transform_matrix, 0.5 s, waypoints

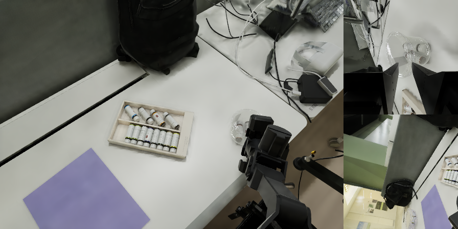R 234 -408 100, 50 -61 -61, -39 47 -79, 24. Camera 155 2 772, 39 -34 -85, -66 -75 0
matrix: -0.773 -0.390 0.500 0.234 -0.634 0.469 -0.615 -0.408 0.005 -0.792 -0.610 0.100; gripper: 0.024

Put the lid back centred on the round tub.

matrix: -0.773 -0.390 0.500 0.232 -0.634 0.469 -0.615 -0.406 0.006 -0.792 -0.610 0.138; gripper: 0.076
